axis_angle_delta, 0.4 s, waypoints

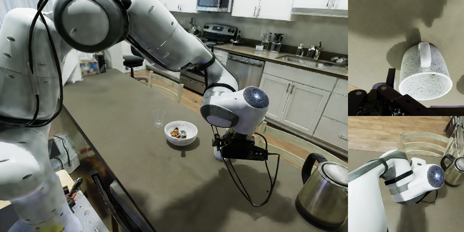R 606 -209 108, 36 30 -88, -64 77 -1, 84. Camera -13 -503 617, 62 61 -49, 71 -70 3

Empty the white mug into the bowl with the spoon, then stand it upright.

position: 1.6 0.9 -5.6; rotation: 0.04 0.08 1.00 4.1; gripper: 6.3
